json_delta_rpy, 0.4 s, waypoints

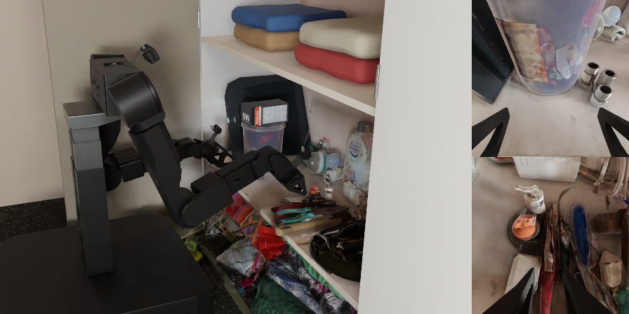R 540 -162 70, 65 -3 -76, -4 -100 0, 30. L 443 231 67, 93 1 -36, 0 -100 -1, 99. Camera -297 -1645 802, 36 87 -34, 93 -38 0

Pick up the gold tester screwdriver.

{"right": {"position": {"x": 21.7, "y": -1.5, "z": -32.6}, "rotation": {"roll": -0.1, "pitch": 0.1, "yaw": 0.2}, "grip": 0.31}, "left": {"position": {"x": 1.0, "y": -2.0, "z": 0.2}}}
